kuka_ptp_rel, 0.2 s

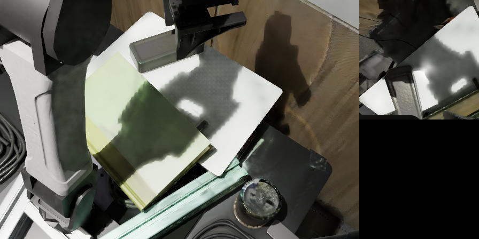R joints 6 107 91 -76 5 43, 302 51 118, -4 -8 -100, -59 -80 9, 74. Camera 4 -207 586, 36 29 -89, 64 -77 1

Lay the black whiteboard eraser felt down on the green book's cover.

PTP_REL {A1 0.62, A2 0.88, A3 0.91, A4 0.32, A5 -0.96, A6 -1.68}
